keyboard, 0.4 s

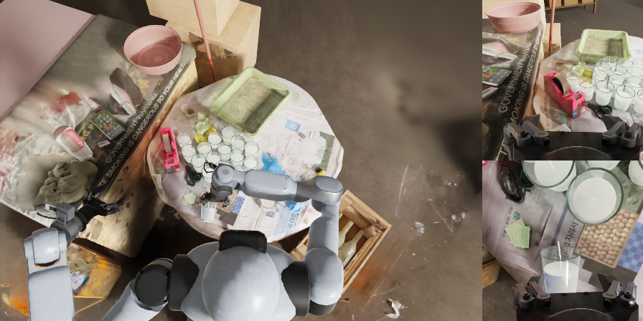R -97 1271 378, -18 98 -5, 98 18 -2, 80. L -431 1035 362, 33 58 75, 91 1 -41, 90. Camera 1347, 2 91 42, 100 -2 0

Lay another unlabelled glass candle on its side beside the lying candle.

R> d41 r35 w9 i16 q3 j3 z10
